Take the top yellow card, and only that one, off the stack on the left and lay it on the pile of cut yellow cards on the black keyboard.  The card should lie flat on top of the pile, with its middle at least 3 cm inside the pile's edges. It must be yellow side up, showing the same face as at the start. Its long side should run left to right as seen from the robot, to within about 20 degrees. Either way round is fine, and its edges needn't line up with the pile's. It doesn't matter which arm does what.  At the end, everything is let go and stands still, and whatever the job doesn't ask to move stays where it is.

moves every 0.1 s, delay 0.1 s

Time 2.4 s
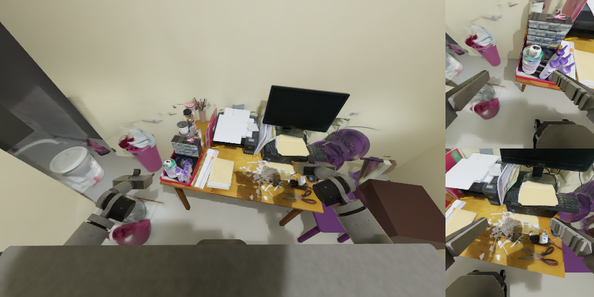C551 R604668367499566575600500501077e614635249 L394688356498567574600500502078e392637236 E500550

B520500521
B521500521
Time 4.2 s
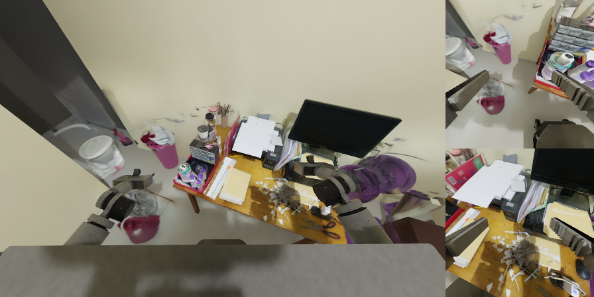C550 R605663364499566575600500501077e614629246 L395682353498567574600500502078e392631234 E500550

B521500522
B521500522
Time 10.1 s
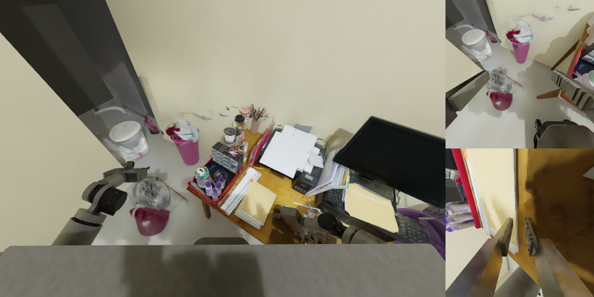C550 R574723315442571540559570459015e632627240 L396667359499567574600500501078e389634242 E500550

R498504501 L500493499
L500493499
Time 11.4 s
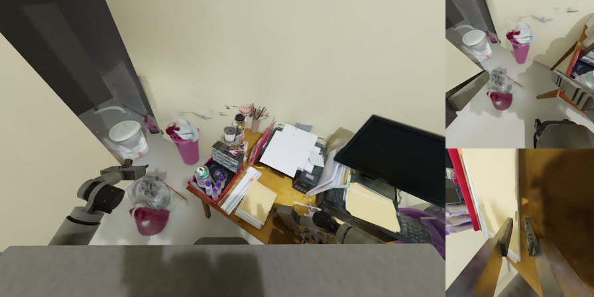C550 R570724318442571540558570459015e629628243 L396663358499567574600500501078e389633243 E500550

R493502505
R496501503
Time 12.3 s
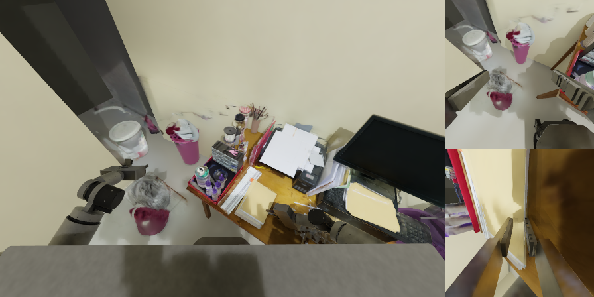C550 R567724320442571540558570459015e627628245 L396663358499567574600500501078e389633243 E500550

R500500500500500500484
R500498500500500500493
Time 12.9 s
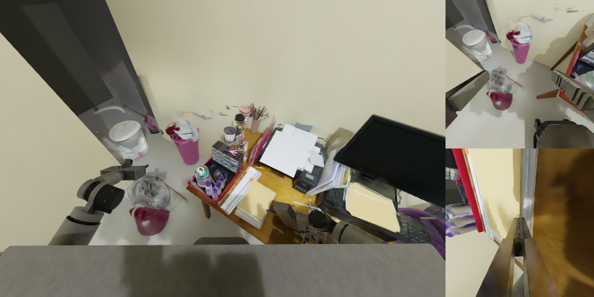C550 R567720320442571540557571458000e630627244 L396663358499567574600500501078e389633243 E500550

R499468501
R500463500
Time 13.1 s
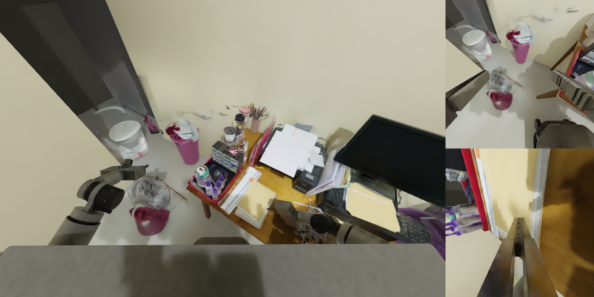C550 R566714320442571540557571458000e633626242 L396663358499567574600500501078e389633243 E500550

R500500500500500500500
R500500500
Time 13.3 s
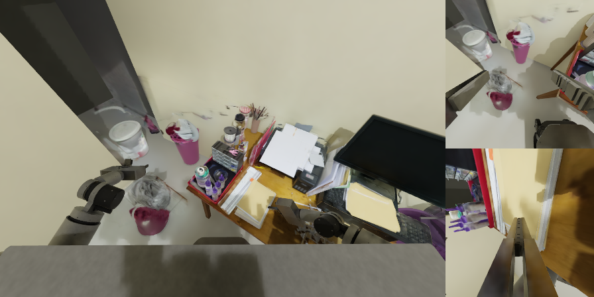C550 R566710320442571540558570459000e634626239 L396663358499567574600500501078e389633243 E500550

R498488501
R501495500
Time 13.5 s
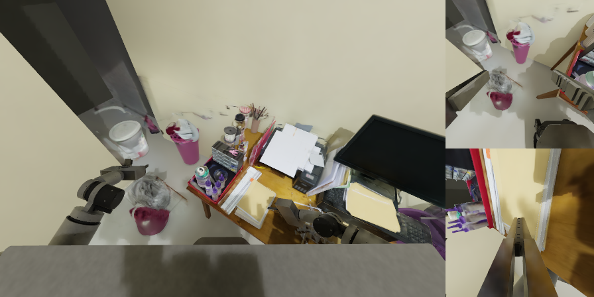C550 R566707321442570541557571458000e634626239 L396663358499567574600500501078e389633243 E500550

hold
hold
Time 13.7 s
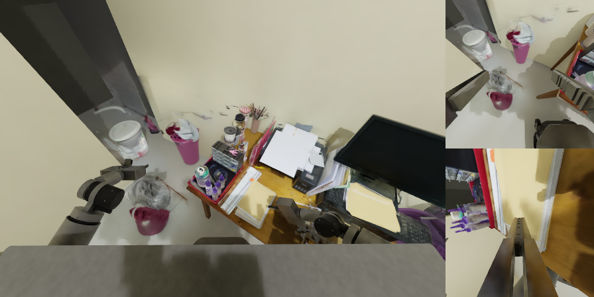C550 R566708321442571541557571458000e635626239 L396663358499567574600500501078e389633243 E500550

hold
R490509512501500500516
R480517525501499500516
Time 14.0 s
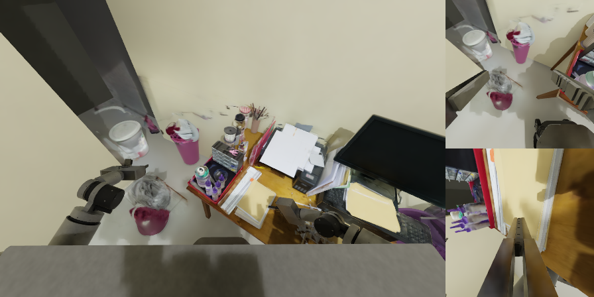C550 R566709321442571540557571458004e634626240 L396663358499567574600500501078e389633243 E500550

R476519530501499500506
R476520529
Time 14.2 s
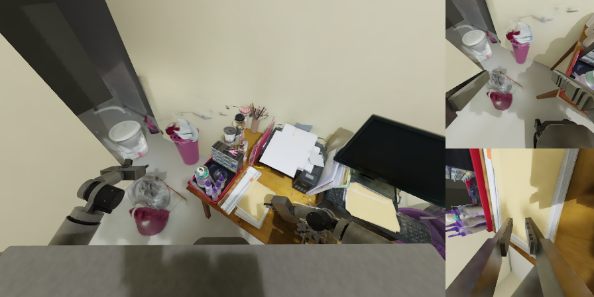C550 R560714328442571540558570460015e627627249 L396663358499567574600500501078e389633243 E500550

R484515518
R491509509
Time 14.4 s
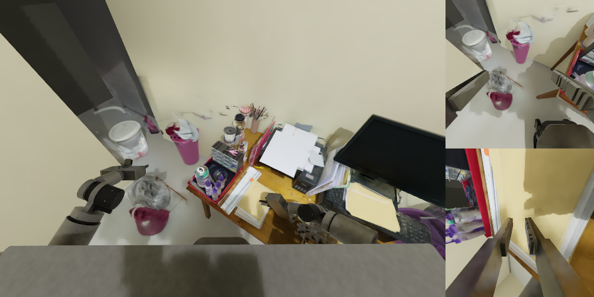C550 R556717333442570540558571460015e622627255 L396663358499567574600500501078e389633243 E500550

R496509504
R496509502
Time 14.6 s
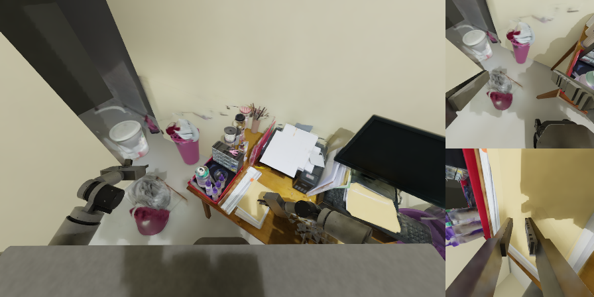C550 R555720333442571540559571460015e619627257 L396663358499567574600500501078e389633243 E500550

R498505501
hold
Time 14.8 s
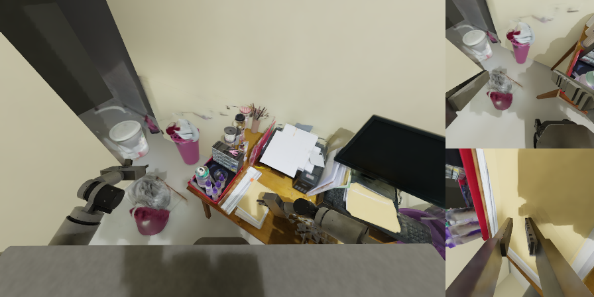C550 R555721333442571540559571460015e618627257 L396663358499567574600500501078e389633243 E500550

hold
hold
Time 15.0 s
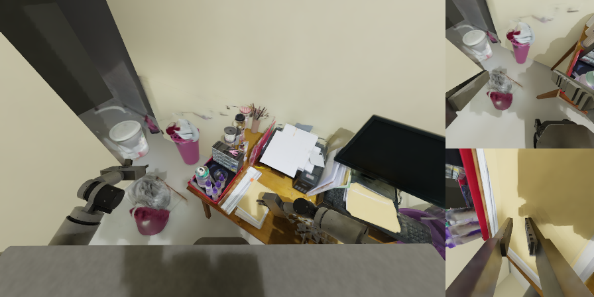C550 R555721333442571540558571460015e618627257 L396663358499567574600500501078e389633243 E500550

R500502500
R500503500
R500503500
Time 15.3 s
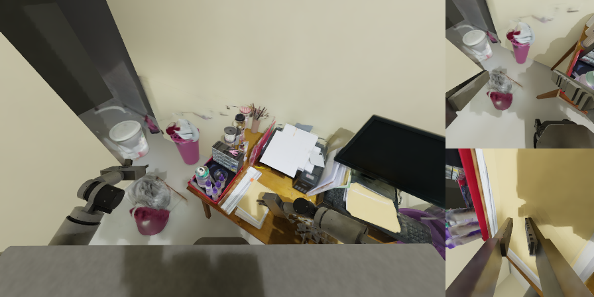C550 R555721333442571540558571460015e617627258 L396663358499567574600500501078e389633243 E500550

R500503500
hold
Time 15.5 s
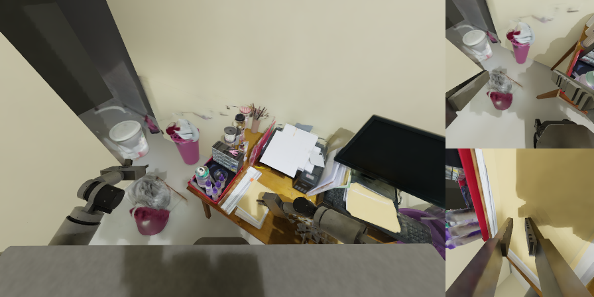C550 R555722334442570541558571460014e617627258 L396663358499567574600500501078e389633243 E500550

hold
hold
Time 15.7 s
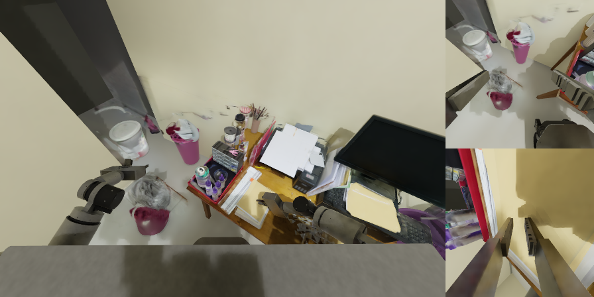C550 R555722334442570541557571460014e616627258 L396663358499567574600500501078e389633243 E500550

hold
R501500500
R501499500
R502500498
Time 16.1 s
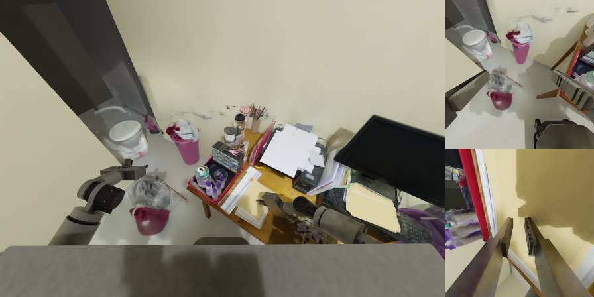C550 R555722334442570541557571460014e617627258 L396663358499567574600500501078e389633243 E500550

R504501497
R505500497
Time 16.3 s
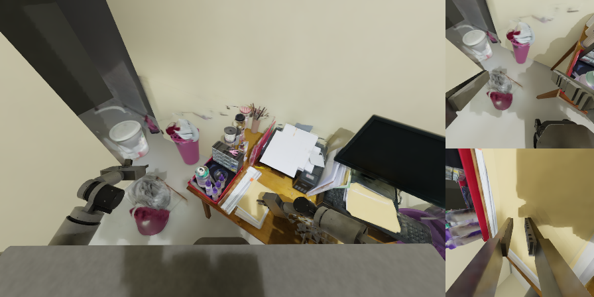C550 R555722333442570541557571460014e617627257 L396663358499567574600500501078e389633243 E500550

R505500497
R505501496
